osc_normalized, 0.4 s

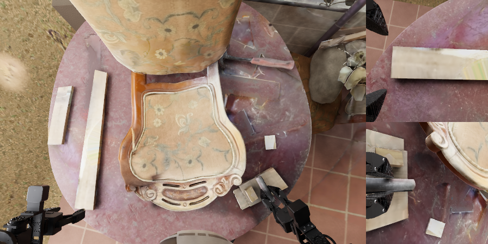R 178 -276 63, 51 26 -82, 46 -89 0, 24. L 102 482 101, 8 0 -100, -3 -100 -1, 92. Camera 302 5 890, 18 6 -98, 1 -100 -6

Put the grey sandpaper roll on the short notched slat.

[-0.004, 0.000, -0.058, 0.000, 0.000, 0.000, 1.00, 0.000, 0.000, 0.000, 0.000, 0.000, 0.000, -1.00]
